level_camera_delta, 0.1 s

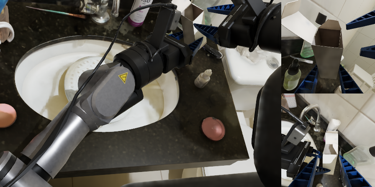R 297 519 499, -49 65 58, 57 -27 78, 48. L 304 608 514, 74 7 67, 62 -44 -65, 40. Camera 721, 24 85 47, 96 -27 0

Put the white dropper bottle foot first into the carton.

R527518493493494496501 L500500500500500500494
